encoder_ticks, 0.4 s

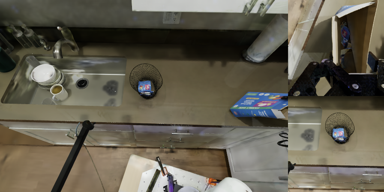R joints 60 -41 -91 -118 -13 121 23, 489 -282 198, 29 41 -86, 65 57 49, 69. Camera 41 236 813, 45 14 -88, 29 -96 0
2736,1576,1016,709,1900,3421,2312,69

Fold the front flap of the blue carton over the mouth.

2744,1567,1008,713,1908,3422,2301,69
